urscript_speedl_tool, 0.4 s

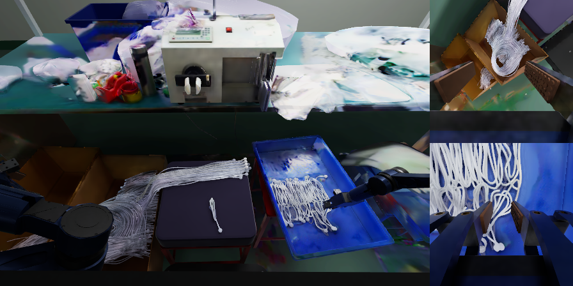R 528 893 434, -1 97 25, 100 -1 7, 31. L -525 505 305, 0 95 30, 74 20 -64, 75. Base. Camera 651, 0 73 69, 100 0 0

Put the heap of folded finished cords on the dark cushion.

speedl(in_tool([-0.010, -0.004, 0.027, 0.00, -0.01, 0.00]), a=5) # right
rq_move(147) # right
speedl(in_tool([0.000, 0.000, 0.000, 0.00, 0.00, 0.00]), a=5) # left
rq_move(1) # left
set_base([0.000, 0.000, 0.000])
